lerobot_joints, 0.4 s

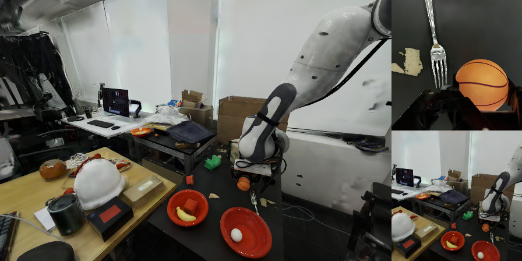R joints 12 51 -9 -113 24 164 40, 568 0 76, 0 1 -100, 85 53 0, 54. Camera 322 527 563, 70 -61 -36, -66 -76 1
{"j1.pos": 11.7, "j2.pos": 51.5, "j3.pos": -9.3, "j4.pos": -113.1, "j5.pos": 24.0, "j6.pos": 163.6, "j7.pos": 39.9, "grip.pos": 61}

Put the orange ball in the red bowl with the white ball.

{"j1.pos": 19.8, "j2.pos": 43.4, "j3.pos": -9.5, "j4.pos": -125.7, "j5.pos": 26.6, "j6.pos": 168.3, "j7.pos": 45.3, "grip.pos": 15}
